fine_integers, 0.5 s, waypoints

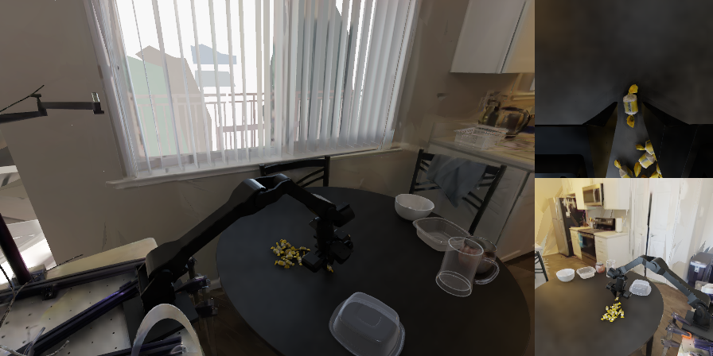R 530 -40 21, 21 -2 -98, -98 -9 -20, 28. Camera -38 -506 644, 52 76 -39, 83 -56 1
53041,-4012,2102,-22173,20306,-2505,2809

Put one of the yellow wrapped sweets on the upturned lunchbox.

53089,-4059,1943,-22024,20405,-2510,0
